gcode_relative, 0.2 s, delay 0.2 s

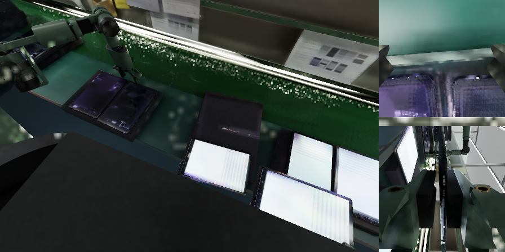R 208 -344 168, 32 95 -1, 1 1 100, 8. L 602 560 37, 6 1 -100, -11 -99 -1, 75. Base. Head 23 60. Camera 100 25 710, 46 20 -86, 38 -92 -1

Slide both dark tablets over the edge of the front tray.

T1 G91 G1 X0.0 Y0.0 Z0.0 A0.0 B0.0 C0.0 S0.0
T2 G91 G1 X0.0 Y-1.4 Z-1.9 A-0.1 B-0.1 C-0.1 S75.4
